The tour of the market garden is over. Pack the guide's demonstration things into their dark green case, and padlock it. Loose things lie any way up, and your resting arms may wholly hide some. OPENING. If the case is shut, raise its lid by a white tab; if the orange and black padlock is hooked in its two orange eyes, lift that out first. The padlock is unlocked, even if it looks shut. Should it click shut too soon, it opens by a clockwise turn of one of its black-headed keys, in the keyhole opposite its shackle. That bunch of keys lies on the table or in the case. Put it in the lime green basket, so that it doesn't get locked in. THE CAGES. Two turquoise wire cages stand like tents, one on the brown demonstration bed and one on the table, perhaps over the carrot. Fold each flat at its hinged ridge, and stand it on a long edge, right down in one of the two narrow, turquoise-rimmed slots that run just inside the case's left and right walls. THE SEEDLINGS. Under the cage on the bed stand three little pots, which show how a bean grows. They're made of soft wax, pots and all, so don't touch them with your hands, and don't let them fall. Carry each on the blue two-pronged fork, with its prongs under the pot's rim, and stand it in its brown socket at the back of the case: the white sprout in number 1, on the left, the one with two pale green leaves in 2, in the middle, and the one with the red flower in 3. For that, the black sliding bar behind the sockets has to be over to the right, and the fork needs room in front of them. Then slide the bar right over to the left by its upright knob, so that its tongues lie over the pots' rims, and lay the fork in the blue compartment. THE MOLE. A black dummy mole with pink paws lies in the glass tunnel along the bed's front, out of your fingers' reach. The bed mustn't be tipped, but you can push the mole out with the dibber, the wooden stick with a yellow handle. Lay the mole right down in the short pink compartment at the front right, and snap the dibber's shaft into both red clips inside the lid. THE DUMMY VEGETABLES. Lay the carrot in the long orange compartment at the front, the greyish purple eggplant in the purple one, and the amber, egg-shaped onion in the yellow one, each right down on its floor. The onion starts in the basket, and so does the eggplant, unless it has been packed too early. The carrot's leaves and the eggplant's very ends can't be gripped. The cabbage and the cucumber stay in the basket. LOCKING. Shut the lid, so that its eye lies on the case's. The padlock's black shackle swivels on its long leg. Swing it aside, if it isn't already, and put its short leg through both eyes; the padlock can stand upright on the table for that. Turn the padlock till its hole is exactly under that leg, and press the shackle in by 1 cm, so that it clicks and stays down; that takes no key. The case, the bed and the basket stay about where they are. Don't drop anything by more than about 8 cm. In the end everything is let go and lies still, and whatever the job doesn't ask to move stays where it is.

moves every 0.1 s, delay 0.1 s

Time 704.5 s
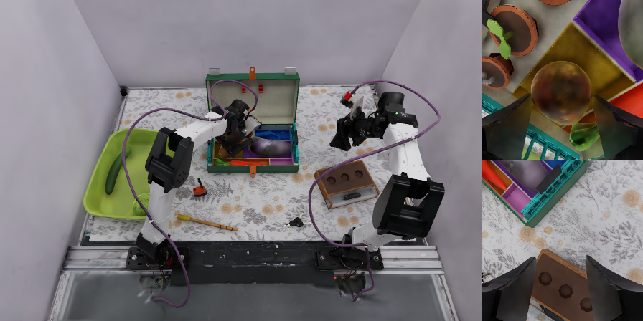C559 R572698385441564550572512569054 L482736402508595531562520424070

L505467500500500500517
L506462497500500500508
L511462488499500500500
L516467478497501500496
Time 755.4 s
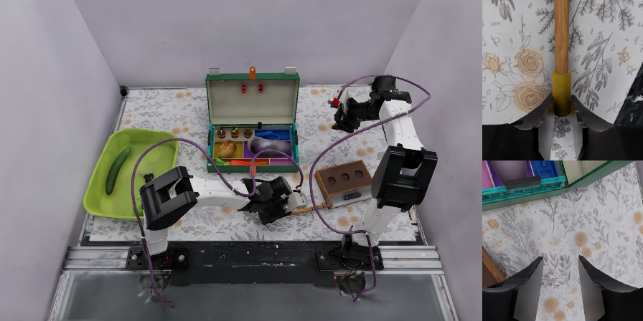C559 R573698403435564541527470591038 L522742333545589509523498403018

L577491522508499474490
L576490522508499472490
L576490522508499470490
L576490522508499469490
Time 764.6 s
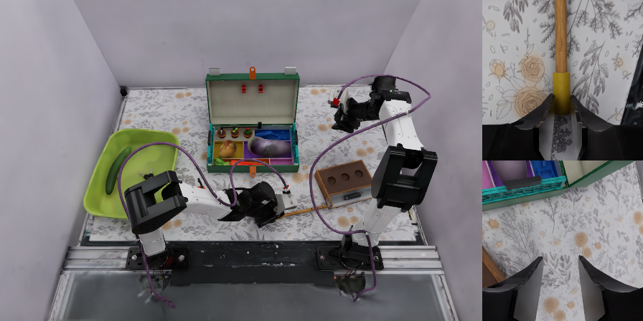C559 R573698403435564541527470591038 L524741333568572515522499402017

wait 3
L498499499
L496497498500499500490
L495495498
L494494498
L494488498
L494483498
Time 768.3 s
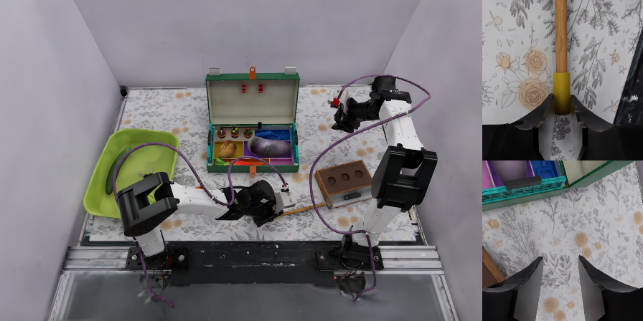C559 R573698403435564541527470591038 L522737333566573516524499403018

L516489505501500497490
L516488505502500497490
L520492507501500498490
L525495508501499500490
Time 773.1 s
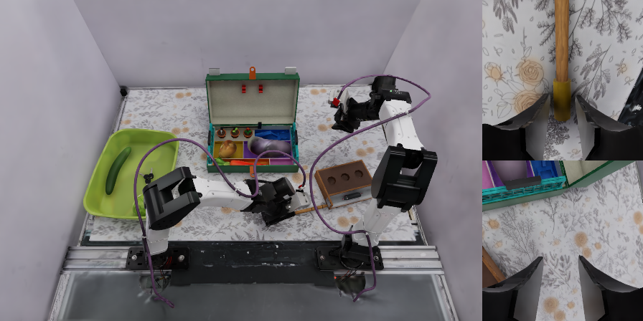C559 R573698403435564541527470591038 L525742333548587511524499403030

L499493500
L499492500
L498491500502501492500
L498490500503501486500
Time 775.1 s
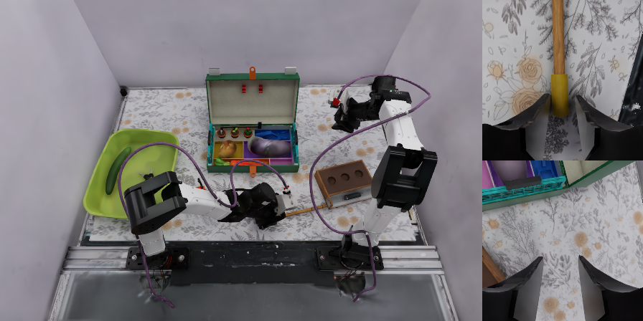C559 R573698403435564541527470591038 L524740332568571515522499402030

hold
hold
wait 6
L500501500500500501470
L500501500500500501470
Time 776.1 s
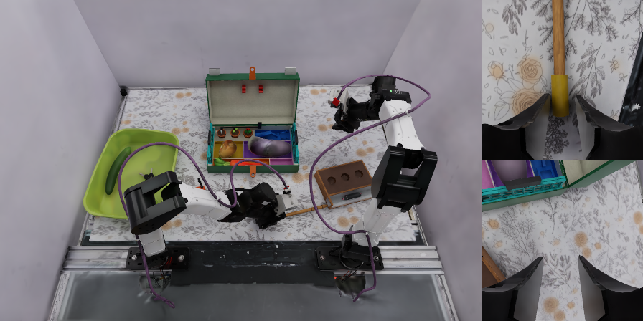C559 R573698403435564541527470591038 L524740332569571515522499402025

L500501500500500501480
L500501500500500501483
L500501500500500501483
L500501500500500501483
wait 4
L499500500500500500490
L499498500
L498497500500499499490
L498496500
L498493501
L499490500
L499490500
L499490500
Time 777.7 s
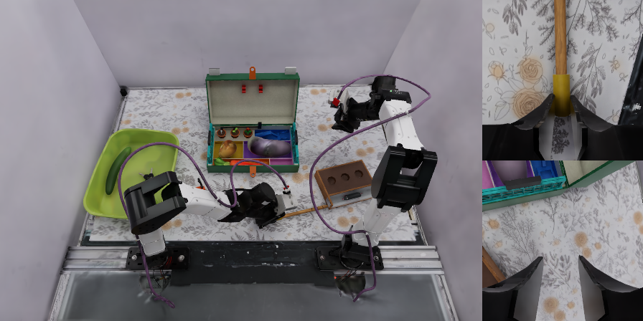C559 R573698403435564541527470591038 L524740332568571515522499402017

L499490500
L500490500
L500491501
L502493501501499497490
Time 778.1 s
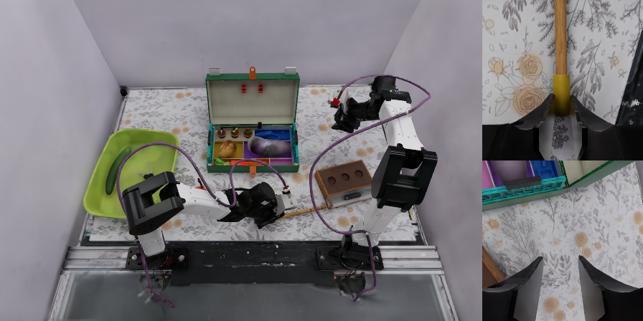C559 R573698403435564541527470591038 L523740332567572515522499402017

L504493502501499496490
L504495502501499497490
L504497502
L503498502
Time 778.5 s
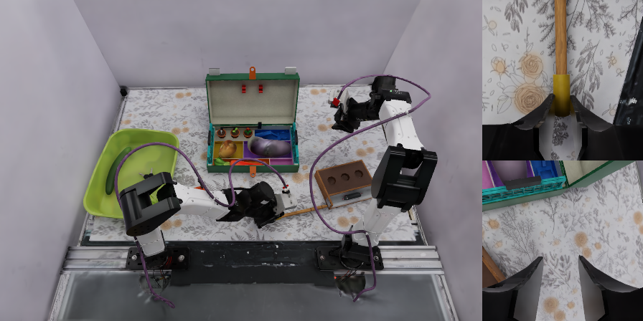C559 R573698403435564541527470591038 L523738332568572515522499402017

L503499501
L502499501
hold
L499502500
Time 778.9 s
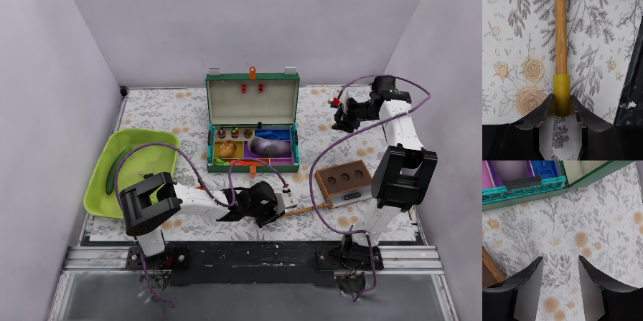C559 R573698403435564541527470591038 L524738333569570516522500403017

L498503499
L498503499
L498503499
L498503499
L499502500
L499501501
L500500502500500500490
L501499503
L502498502
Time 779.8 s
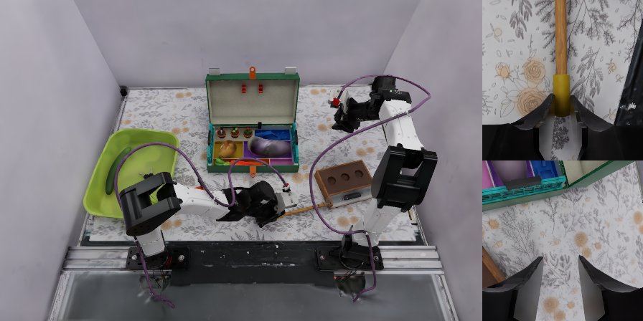C559 R573698403435564541527470591038 L524737333570570516523499403017

L502498502
L503498501
L503498501
L504499502
L504499502
L505499502
L506500503
L507500503
L508501503
L509501503
L509502504
L510502504
L510502504
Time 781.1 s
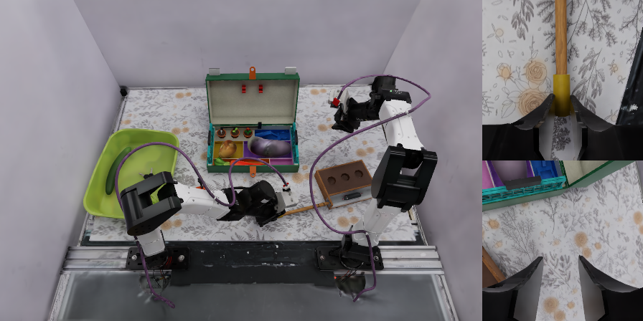C559 R573698403435564541527470591038 L525738333570570516523499403017

L509501504
L508500503
L508499503
L508500503
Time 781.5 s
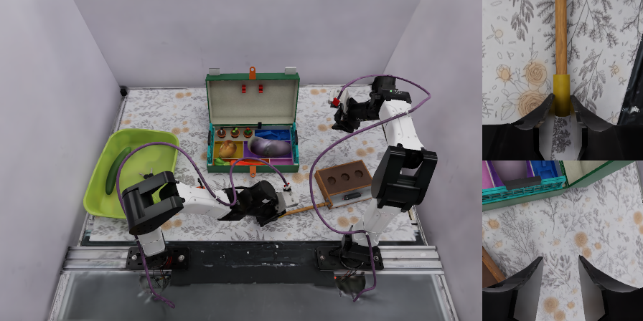C559 R573698403435564541527470591038 L525738334569570516523499403017

L508500503
L506500503
L503500501
hold
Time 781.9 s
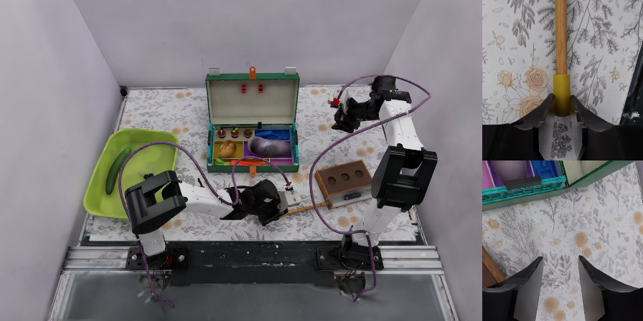C559 R573698403435564541527470591038 L527738334570570516523499403018

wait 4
L502499502
L503498503500501500490
L506498504
L506499502
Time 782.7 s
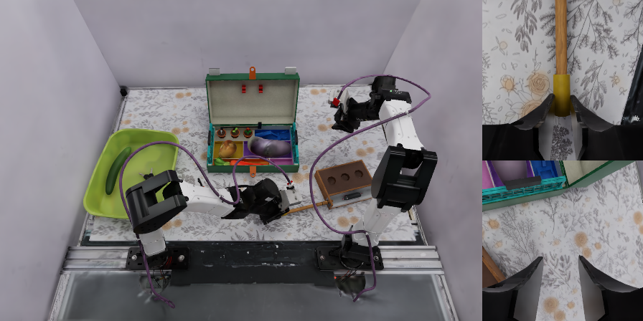C559 R573698403435564541527470591038 L528737335571569517524499403018

L506501500
L506503498499502503490
L506505497499502504490
L507506497498502505490
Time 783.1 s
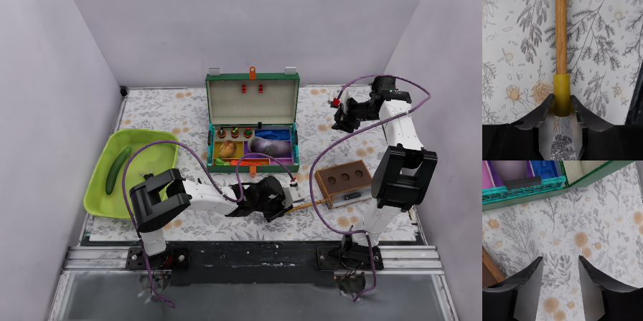C559 R573698403435564541527470591038 L531736337571568517524500403018

L507507496498502505490
L507507496498502506490
L507506495498502506490
L508505495498501506490
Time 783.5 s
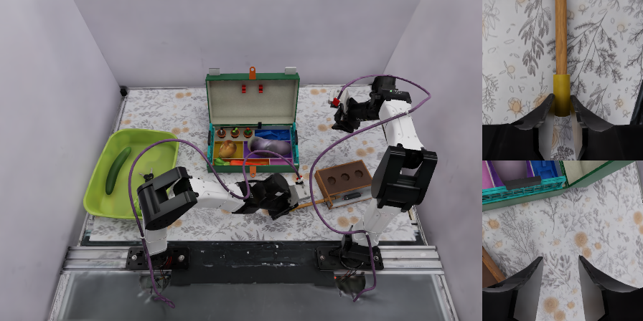C559 R573698403435564541527470591038 L535736339570570517524499403018

L508503495498501506490
L509502494498502506490
L509502494498502506490
L508504493499501506490
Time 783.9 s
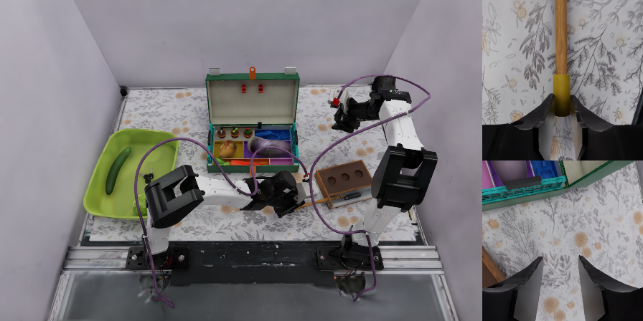C559 R573698403435564541527470591038 L540735340569571516524499403018

L507506493499501505490
L506508493499501505490
L507508493498501505490
L508508493498501505490
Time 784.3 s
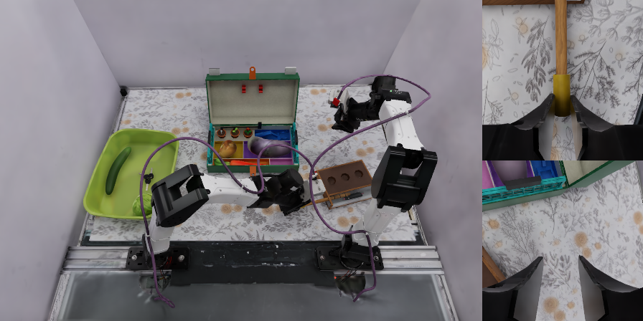C559 R573698403435564541527470591038 L544734341568571516524500403018

L508508493498501504490
L507509493498501504490
L507509493498501504490
L508508493498501505490
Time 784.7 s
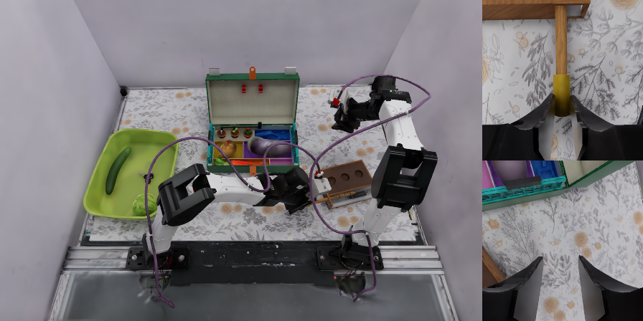C559 R573698403435564541527470591038 L549735342568571516523500403018

L508508493498501505490
L508508493498501505490
L508508494498501504490
L509508494498501504490
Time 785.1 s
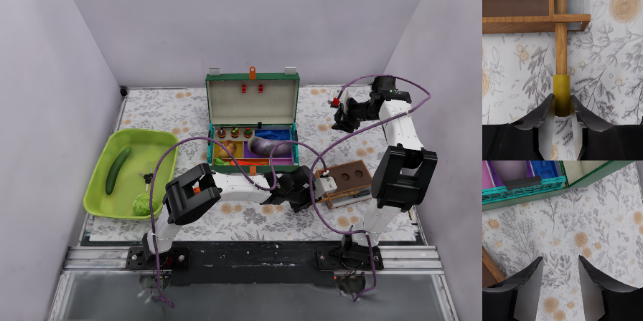C559 R573698403435564541527470591038 L553735343568572516523500403018

L509508494498501504490
L509507494498500504490
L509507494499500503490
L510507494
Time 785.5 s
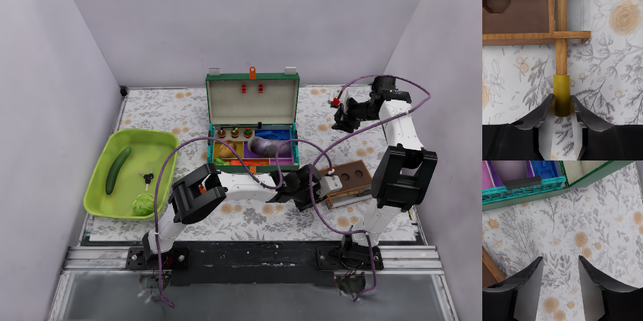C559 R573698403435564541527470591038 L556735344567573515523499403018

L511506494
L511505495
L508505494
L507505494
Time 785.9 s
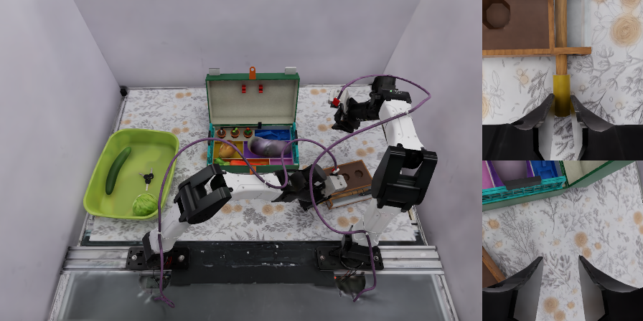C559 R573698403435564541527470591038 L560736345567573516523499403018

L506505493499501503490
L505505493499501503490
L506506493
L507506493
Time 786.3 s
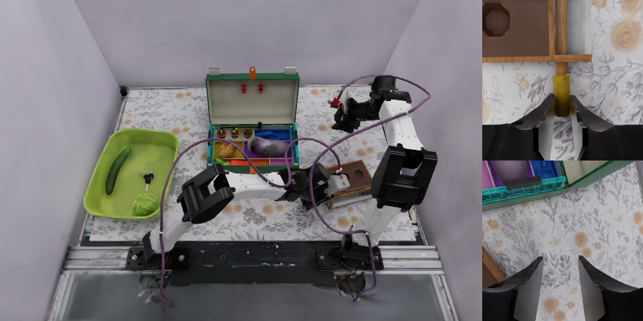C559 R573698403435564541527470591038 L561736345565574515524499403018

L508506494
L507505494
L506505493
L504505493
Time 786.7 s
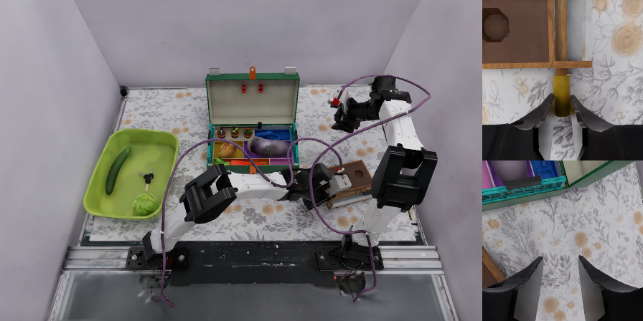C559 R573698403435564541527470591038 L563737346565574515524499403018

L504505493
L503504493
L503504492
L503504492
L502504492
L502504493
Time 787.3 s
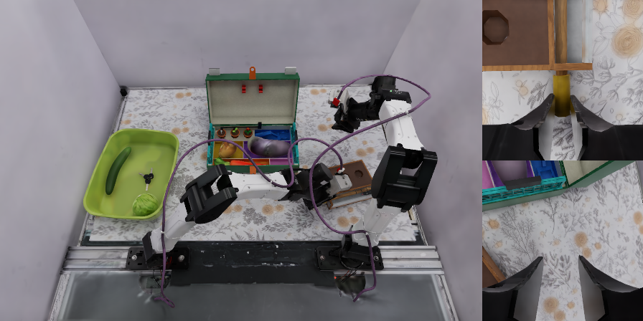C559 R573698403435564541527470591038 L563737346565574516524499403018

L501504493
L500503494
L500503494
L499503494
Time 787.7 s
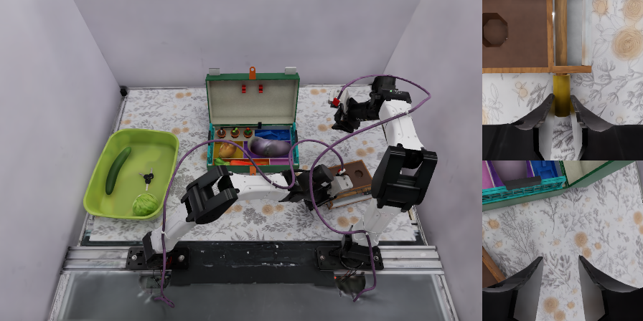C559 R573698403435564541527470591038 L564737346565574517524501403017

L499503495
L499503495
L499503495
L499503495
L499502496
L499502496
L499502496
L499502496
L499502496
L499502496
L499502496
L499502497
L499502497
L499502497
L499501497
L499501497
L499501498
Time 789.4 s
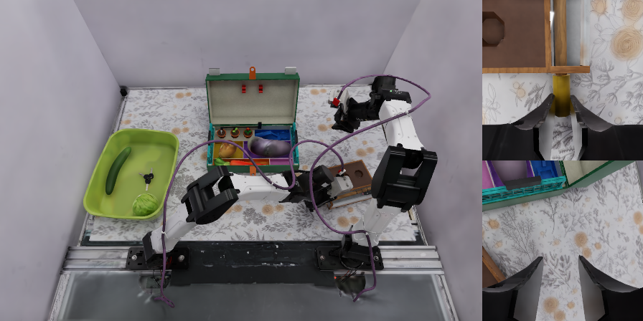C559 R573698403435564541527470591038 L564738345565574517524500403017

L499501498
L499501498
L499501498
L499500498
L499500498
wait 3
L494501497499501501490
L490501496
L485501495499501502490
L481501494
L478497494
L476494494500500503490
